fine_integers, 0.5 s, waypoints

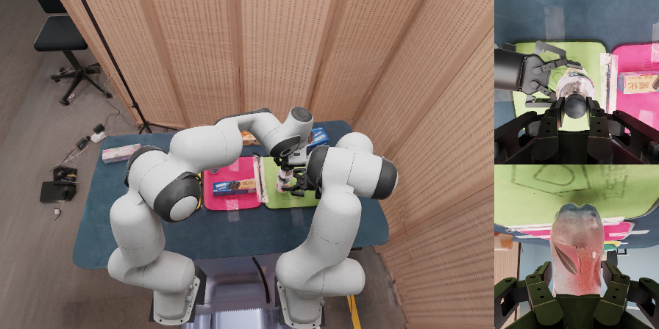R 429 -200 89, 16 93 -32, -99 17 0, 61. L 429 -191 229, 0 0 -100, -10 100 0, 26. Camera -122 -37 1183, 50 1 -86, 3 -100 0
42874,-19973,8870,-13012,15411,9277,6137,42929,-19051,22938,-1504,31345,23,2613

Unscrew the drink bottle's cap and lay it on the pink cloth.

42876,-19787,9089,-13013,15263,9312,2175,43039,-19081,22890,-12685,28754,-1,28
